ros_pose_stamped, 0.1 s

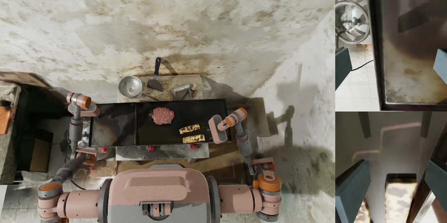R 336 -291 107, 3 14 -99, -98 -19 -5, 50. L 454 421 156, 0 3 -100, -1 -100 -3, 78. Camera 53 -39 1324, 34 0 -94, -3 -100 -1
right_pose: {position: {x: 0.3363, y: -0.2909, z: 0.1068}, orientation: {x: -0.770, y: 0.635, z: 0.033, w: 0.061}}
right_gripper: {position: 0.0497}
left_pose: {position: {x: 0.4541, y: 0.4212, z: 0.1557}, orientation: {x: -1.000, y: 0.005, z: 0.002, w: 0.015}}
left_gripper: {position: 0.0780}

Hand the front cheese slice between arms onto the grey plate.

right_pose: {position: {x: 0.3382, y: -0.2986, z: 0.1005}, orientation: {x: -0.825, y: 0.563, z: 0.023, w: 0.044}}
right_gripper: {position: 0.0592}
left_pose: {position: {x: 0.4541, y: 0.4212, z: 0.1557}, orientation: {x: -1.000, y: 0.005, z: 0.001, w: 0.015}}
